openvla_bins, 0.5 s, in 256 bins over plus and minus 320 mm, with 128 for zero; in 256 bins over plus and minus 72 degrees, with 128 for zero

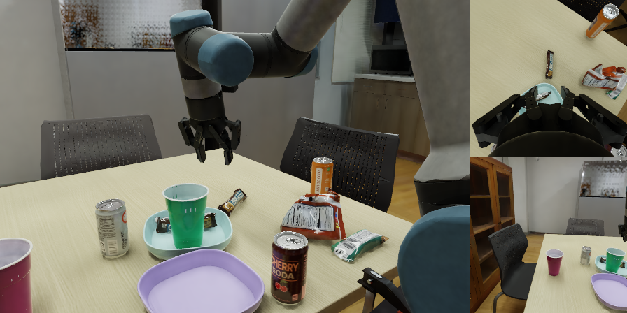R -45 0 782, 12 83 54, 94 8 -34, 53. Camera 389, 0 -96 -28

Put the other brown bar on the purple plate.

134 144 148 115 128 133 159
